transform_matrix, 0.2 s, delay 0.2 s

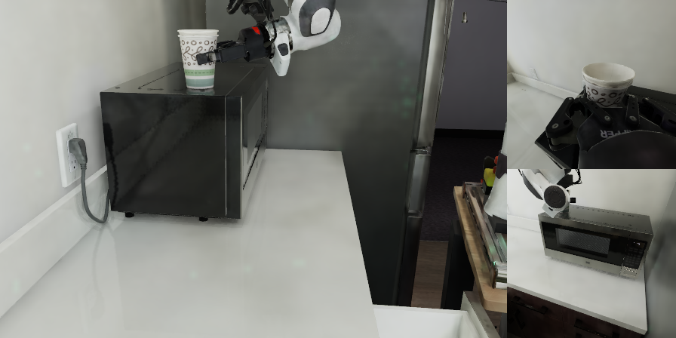R 725 131 367, 80 57 -20, 58 -81 1, 74. Camera 288 1116 466, 28 -91 -32, -96 -29 0
matrix: 0.163 0.581 0.797 0.725 0.123 -0.814 0.568 0.131 0.979 0.005 -0.204 0.367; gripper: 0.074

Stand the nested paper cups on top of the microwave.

matrix: 0.162 0.581 0.797 0.726 0.122 -0.814 0.568 0.131 0.979 0.005 -0.203 0.368
